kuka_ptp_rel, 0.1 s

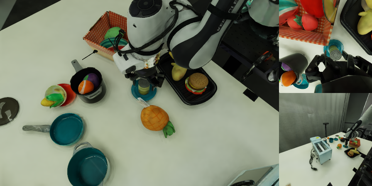R joints -4 41 -8 -119 14 159 -52, 551 -123 43, 0 0 -100, -50 87 0, 69. Camera 791 121 650, -30 -34 -89, -74 67 0

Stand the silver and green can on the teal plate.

PTP_REL {A1 0.51, A2 -2.06, A3 -0.63, A4 -0.87, A5 -0.43, A6 -1.27, A7 0.34}
GRIP(88.0)
